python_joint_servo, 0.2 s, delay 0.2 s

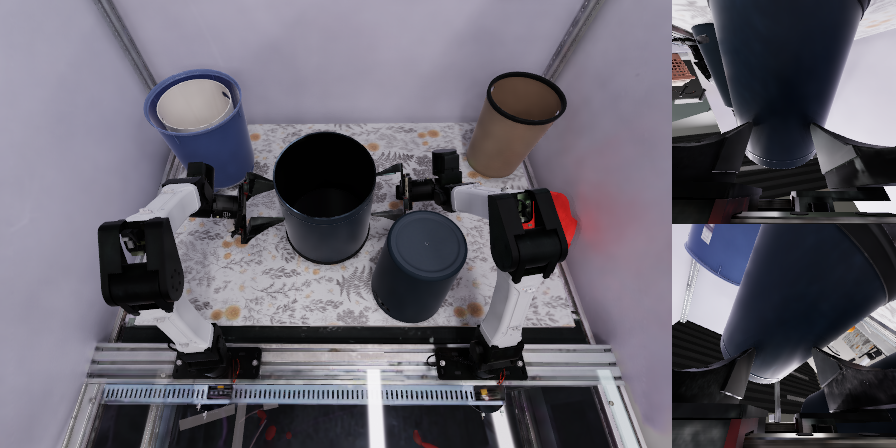R joints 10 114 65 9 -75 100, 368 -68 165, 3 99 -15, -75 -7 -66, 91. L joints 6 99 64 -45 69 -98, 333 169 182, 14 -91 -38, 99 13 5, 91. Camera -123 13 858, 51 2 -86, 1 -100 -2
right.servo_j([0.166, 1.998, 1.135, 0.164, -1.311, 1.739])
right.gripper.move(0.091)
left.servo_j([0.104, 1.722, 1.115, -0.789, 1.199, -1.711])
left.gripper.move(0.091)

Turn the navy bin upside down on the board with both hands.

right.servo_j([0.232, 1.927, 1.154, 0.265, -1.349, 1.712])
left.servo_j([0.055, 1.710, 1.143, -0.700, 1.384, -1.615])
